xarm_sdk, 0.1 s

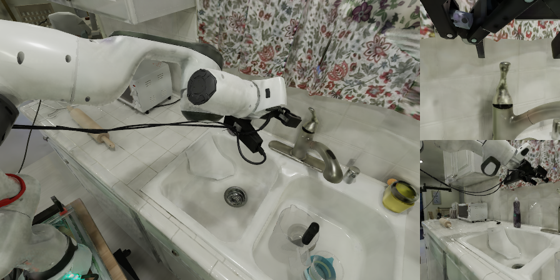R 710 -305 305, 83 -22 -51, -26 -97 -1, 79. Camera 187 -490 687, 51 50 -70, 70 -72 0
arm.set_servo_cartesian([709.8, -304.7, 305.3, -179.0, -59.5, -15.7])
arm.set_gripper_position(763)

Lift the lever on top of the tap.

arm.set_servo_cartesian([690.4, -298.8, 291.7, -180.0, -58.3, -14.9])
arm.set_gripper_position(850)
